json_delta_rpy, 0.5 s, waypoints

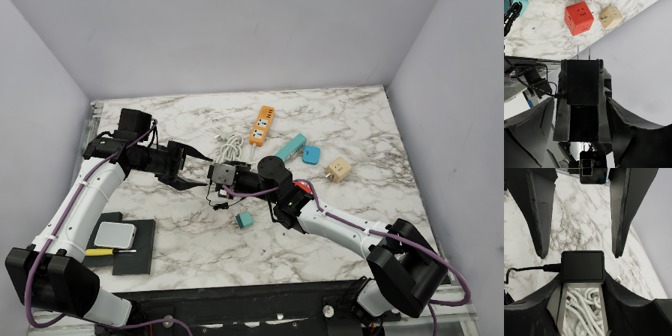R 341 63 205, 41 90 -15, 82 -30 49, 35. L 333 91 232, 15 -70 -70, 83 -29 47, 56. Camera -3 -21 889, 45 -1 -89, -6 -100 -1

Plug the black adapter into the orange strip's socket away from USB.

{"right": {"position": {"x": 0.6, "y": 0.0, "z": 49.7}, "rotation": {"roll": 0.2, "pitch": -0.3, "yaw": -0.3}, "grip": 0.00}, "left": {"position": {"x": 4.6, "y": 25.9, "z": 19.7}, "rotation": {"roll": -1.1, "pitch": -9.6, "yaw": -4.5}, "grip": 0.84}}
